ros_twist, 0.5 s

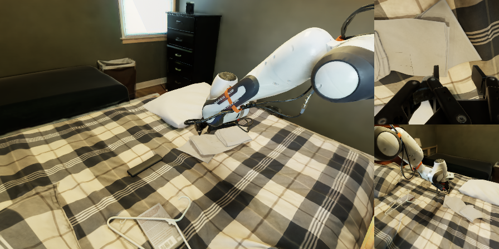R 778 -74 145, 33 -9 -94, 25 97 -1, 50. Camera 189 544 693, 65 -56 -52, -63 -78 5

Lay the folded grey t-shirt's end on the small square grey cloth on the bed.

twist: {linear: {x: 0.001, y: -0.001, z: 0.000}, angular: {x: 0.00, y: 0.00, z: 0.00}}
gripper: {position: 0.050}
